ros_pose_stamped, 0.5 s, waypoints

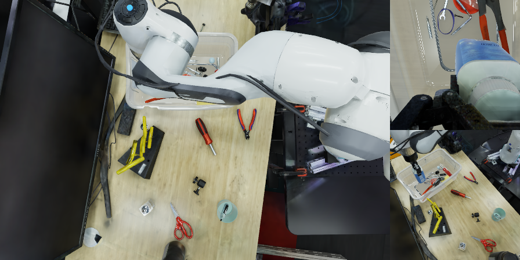R 670 -256 207, 0 0 -100, 14 99 0, 59. Camera 544 3 1029, 0 -5 -100, -100 2 -1
pose: {position: {x: 0.6700, y: -0.2555, z: 0.2071}, orientation: {x: 0.071, y: 0.997, z: 0.001, w: 0.002}}
gripper: {position: 0.0588}

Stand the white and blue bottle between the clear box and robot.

pose: {position: {x: 0.6166, y: -0.1980, z: 0.3124}, orientation: {x: 0.050, y: 0.999, z: -0.001, w: 0.000}}
gripper: {position: 0.0185}
